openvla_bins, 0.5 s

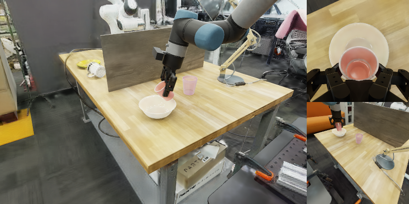R 44 -45 761, -24 87 44, -15 -48 87, 53. Camera 441, -2 -87 -49

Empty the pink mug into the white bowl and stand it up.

127 128 127 138 162 68 41
